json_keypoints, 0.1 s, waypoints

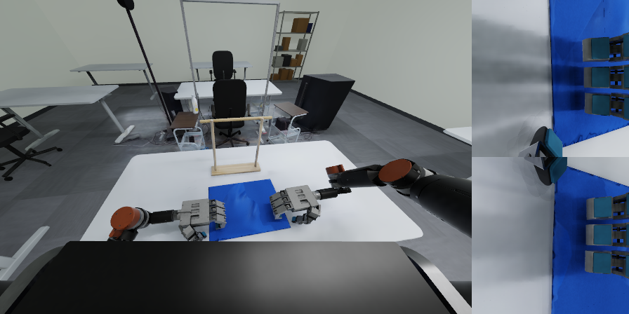R 384 -261 29, 0 6 -100, -41 -91 -5, 40, tips -99 -63 138, -103 -116 138, -76 -132 134, -49 -147 131. L 326 116 29, 1 -5 -100, 63 -77 5, 41, tips -100 64 137, -102 119 137, -74 133 135, -44 143 128. Base. Head 0 43. Camera 122 -2 707, 72 0 -70, 0 -100 0
{"right": {"points": [385.0, -268.1, 149.0, 396.9, -234.0, 30.7, 372.1, -288.5, 27.7], "thumb": [-99.0, -63.0, 137.6], "index": [-102.6, -116.3, 137.8], "middle": [-76.1, -132.0, 134.2], "ring": [-49.3, -147.1, 130.6]}, "left": {"points": [324.7, 122.0, 149.0, 345.7, 92.3, 30.6, 307.0, 139.8, 27.7], "thumb": [-100.0, 63.9, 136.7], "index": [-101.7, 119.4, 137.2], "middle": [-73.8, 133.0, 134.5], "ring": [-44.3, 143.1, 127.6]}, "base": [0.0, 0.0, 0.000], "head": [0.000, 0.750]}

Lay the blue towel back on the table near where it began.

{"right": {"points": [384.8, -267.8, 147.0, 396.4, -235.1, 28.7, 372.6, -287.0, 25.8], "thumb": [-99.0, -63.5, 137.3], "index": [-102.5, -116.1, 137.7], "middle": [-75.9, -131.8, 134.1], "ring": [-49.2, -146.9, 130.4]}, "left": {"points": [325.5, 121.8, 147.1, 344.1, 94.1, 28.5, 308.5, 137.6, 26.1], "thumb": [-99.9, 64.5, 136.3], "index": [-99.7, 116.2, 135.8], "middle": [-73.7, 132.8, 134.4], "ring": [-43.2, 140.8, 126.3]}, "base": [0.1, 0.0, 0.001], "head": [0.000, 0.747]}
